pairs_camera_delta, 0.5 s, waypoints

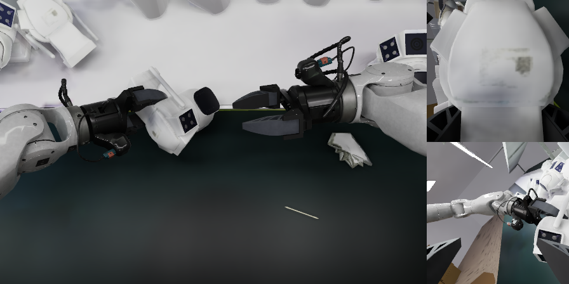R 52 -41 651, -99 14 -7, -13 -44 89, 89. L -113 -75 799, 78 -26 57, -40 49 78, 65. Camera 836, 0 -31 -95

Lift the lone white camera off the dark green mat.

R: position x=+0 y=+0 z=+0 rotation rx=+0.0 ry=+0.0 rz=-0.1 grip=+1 | L: position x=-2 y=+39 z=-10 rotation rx=-24.0 ry=+4.2 rz=-2.9 grip=-41
